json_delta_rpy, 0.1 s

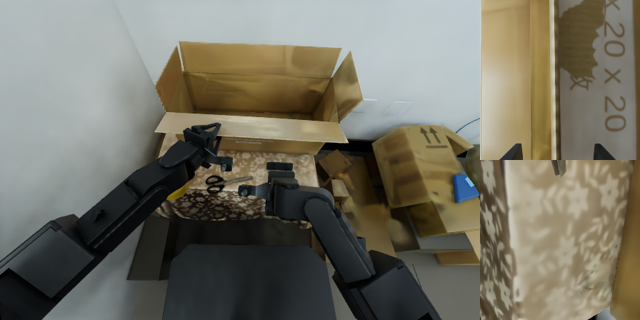R 433 -70 117, 54 0 -84, 84 -2 54, 94. L 544 97 224, 83 -49 -25, -27 3 -96, 40. Base. Camera 214 26 653, 49 1 -87, 1 -100 -1

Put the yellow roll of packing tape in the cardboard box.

{"right": {"grip": 0.95}, "left": {"position": {"x": -1.0, "y": -1.1, "z": 6.3}, "rotation": {"roll": -0.2, "pitch": -0.6, "yaw": 0.3}, "grip": 0.45}}
